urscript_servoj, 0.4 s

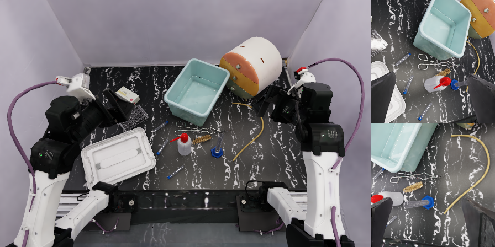R joints -2 52 75 -56 -13 16, 238 -264 335, 83 19 -52, 0 -94 -33, 89. L joints -15 46 75 -49 5 -30, 218 212 374, 89 -33 -32, -14 -86 49, 90. Camera -179 -1 949, 50 1 -86, 0 -100 -1
servoj([-0.0404, 0.8996, 1.3171, -0.9860, -0.2344, 0.2808]) # right
rq_move(2) # right
servoj([-0.2643, 0.8005, 1.3079, -0.8545, 0.0795, -0.5224]) # left
rq_move(0) # left

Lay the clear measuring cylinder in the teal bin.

servoj([0.3147, 0.7599, 1.1182, -0.8833, 0.1197, 0.4315]) # right
rq_move(113) # right
